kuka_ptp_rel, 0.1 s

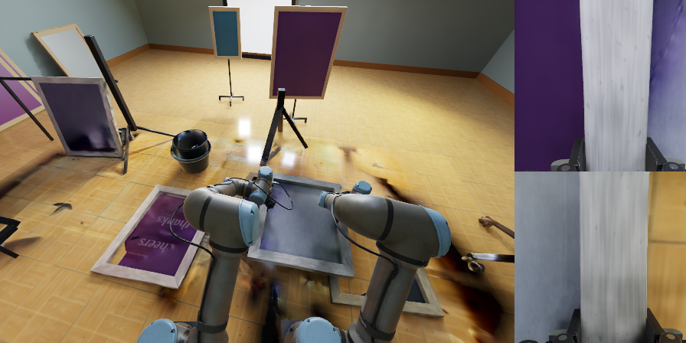R joints -108 -128 -100 -44 91 -9, 545 -553 118, 0 0 -100, -17 -98 0, 51. L joints -107 -136 -84 -52 90 -5, 634 -103 124, 0 -1 -100, -20 -98 1, 51. Camera -59 -42 1145, 70 -2 -71, -1 -100 2

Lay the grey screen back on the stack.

R: PTP_REL {A1 0.55, A2 0.11, A3 -0.20, A4 0.09, A5 -0.06, A6 0.84}
R: GRIP(11.3)
L: PTP_REL {A1 0.41, A2 0.03, A3 -0.04, A4 0.04, A5 0.10, A6 0.51}
L: GRIP(10.6)
